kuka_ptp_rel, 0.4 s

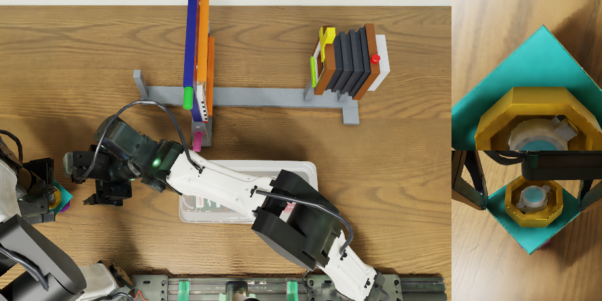R joints 61 128 99 -13 -30 -27, 213 309 129, -13 81 -57, 99 17 1, 73. L joints 39 87 55 -56 0 -60, 196 411 72, 1 2 -100, 99 16 2, 80. Camera 22 31 890, 33 -1 -94, 0 -100 1

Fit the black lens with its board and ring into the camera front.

R: GRIP(73.9)
L: PTP_REL {A1 -0.15, A2 0.28, A3 0.31, A4 0.04, A5 -0.12, A6 -0.14}
L: GRIP(80.1)
